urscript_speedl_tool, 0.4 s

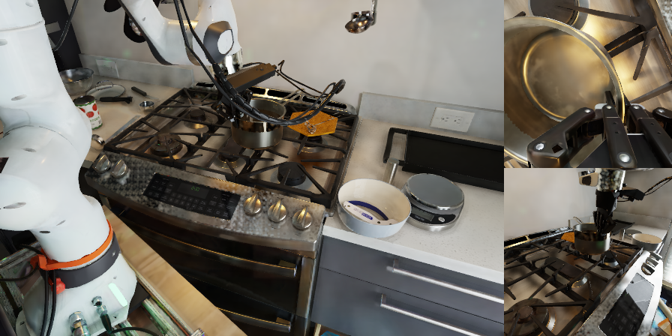R -53 476 868, 11 99 7, -79 13 -59, 11. Camera 640, -1 60 80, 100 2 0

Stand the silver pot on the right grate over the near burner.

speedl(in_tool([0.210, -0.028, 0.018, 0.00, 0.00, -0.01]), a=5)
rq_move(253)
